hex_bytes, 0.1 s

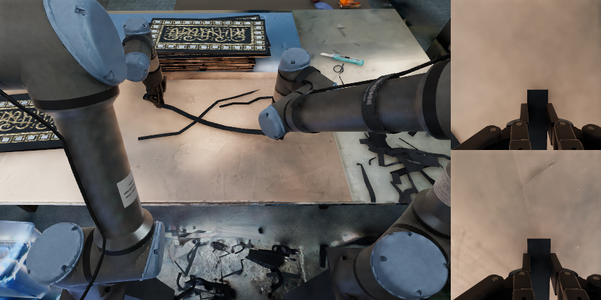R 173 717 560, 1 100 -1, -33 0 -94, 21. L -262 717 716, 0 100 -1, 34 1 94, 19. Camera 762, -1 82 57, 100 1 0

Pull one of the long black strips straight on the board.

8278047FC80E8007DEFFF7D27C97FA7F78027E5FFF
